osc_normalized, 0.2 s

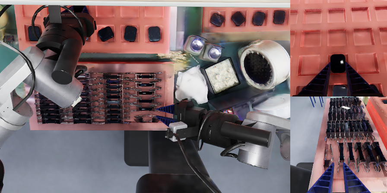R 164 48 134, -2 81 -59, 100 1 -1, 22. L 467 279 140, 61 0 -79, 0 -100 0, 34. Camera 368 92 788, -22 0 -97, 1 -100 0

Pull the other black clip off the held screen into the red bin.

[0.024, 0.003, -0.007, 0.000, 0.000, 0.000, 0.59, -0.007, 0.003, -0.007, -0.001, 0.039, -0.004, 0.62]
